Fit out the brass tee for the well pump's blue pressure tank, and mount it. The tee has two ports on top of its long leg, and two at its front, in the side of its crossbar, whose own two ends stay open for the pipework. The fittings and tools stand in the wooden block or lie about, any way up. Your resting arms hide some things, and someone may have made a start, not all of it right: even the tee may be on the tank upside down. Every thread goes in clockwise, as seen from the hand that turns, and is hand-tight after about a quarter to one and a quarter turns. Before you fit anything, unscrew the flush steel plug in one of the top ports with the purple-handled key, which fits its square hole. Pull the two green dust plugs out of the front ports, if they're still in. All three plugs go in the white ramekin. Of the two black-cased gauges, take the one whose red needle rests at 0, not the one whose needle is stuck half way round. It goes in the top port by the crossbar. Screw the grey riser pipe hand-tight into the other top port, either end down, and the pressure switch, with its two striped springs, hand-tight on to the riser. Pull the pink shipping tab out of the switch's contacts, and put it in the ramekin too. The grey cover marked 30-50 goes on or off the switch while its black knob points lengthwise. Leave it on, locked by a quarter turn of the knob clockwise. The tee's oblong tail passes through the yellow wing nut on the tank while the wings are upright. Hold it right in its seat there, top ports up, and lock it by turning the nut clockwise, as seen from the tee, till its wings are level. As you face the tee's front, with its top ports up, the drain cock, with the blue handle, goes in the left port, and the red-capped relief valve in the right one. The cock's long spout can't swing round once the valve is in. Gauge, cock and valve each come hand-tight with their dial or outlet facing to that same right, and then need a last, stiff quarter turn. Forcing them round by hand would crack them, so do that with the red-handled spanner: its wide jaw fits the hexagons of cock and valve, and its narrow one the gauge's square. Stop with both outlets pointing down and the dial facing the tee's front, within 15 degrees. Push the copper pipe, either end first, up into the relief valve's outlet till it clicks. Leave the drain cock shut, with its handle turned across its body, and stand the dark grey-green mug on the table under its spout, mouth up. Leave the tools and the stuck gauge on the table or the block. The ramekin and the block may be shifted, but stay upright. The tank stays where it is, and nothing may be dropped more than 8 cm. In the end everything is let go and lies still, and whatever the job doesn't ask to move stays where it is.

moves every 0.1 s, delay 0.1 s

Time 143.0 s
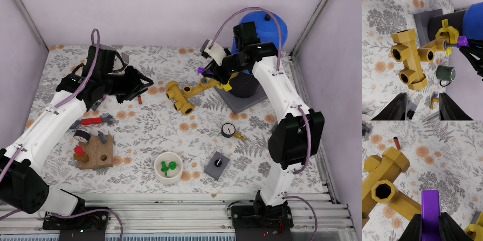C560 R524679401438571532542496591014 L479671380566560546561422513030

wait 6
R499499499
R499498498499500499490
R499496497
R499494496
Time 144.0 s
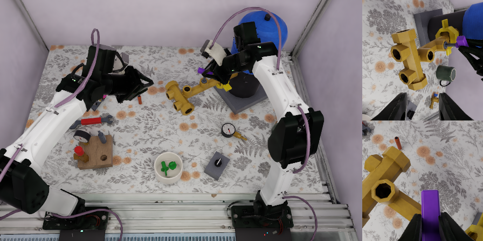C560 R524680402437571531541497591014 L479671380566560546561422513030

R499490495499500499490
R498487494
R498483493
R498483493498500499490
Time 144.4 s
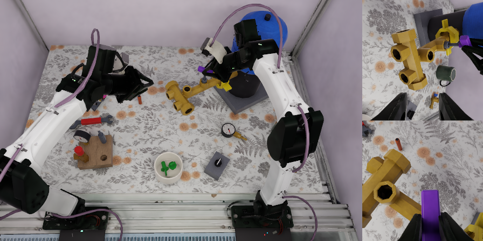C560 R524677402437571531541496591014 L479671380566560546561422513030

R499483491497500499490
R499485491496500499490
R499489491496500499490
R499490492496500499490
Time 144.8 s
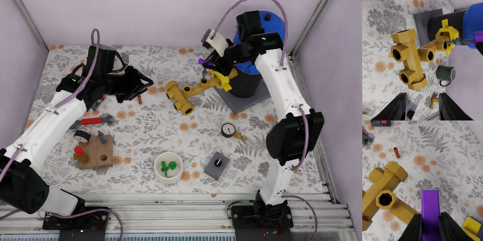C560 R524669403437569534542493591014 L479671380566560546561422513030

R499496492496500499490
R499500491495500499490
R500504489495500499490
R500504490495500499490
